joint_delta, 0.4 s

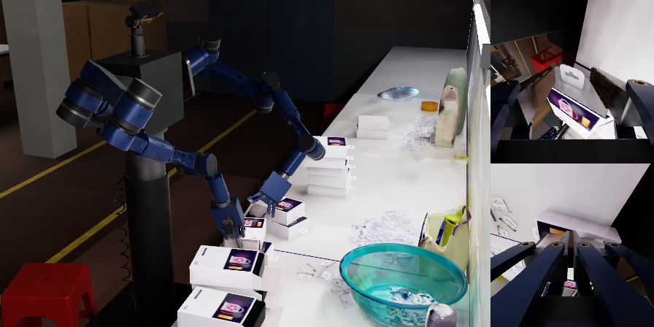R joints -27 41 -113 -120 -40 -17, 374 -180 90, 14 35 -92, -96 -17 -22, 0. L joints 21 84 -38 45 -70 49, 345 22 82, -46 -45 -77, 81 14 -57, 49. Camera 934 -1679 946, -32 88 -34, 94 34 0

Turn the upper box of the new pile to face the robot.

R498513505491501510500 L498519523500496503501
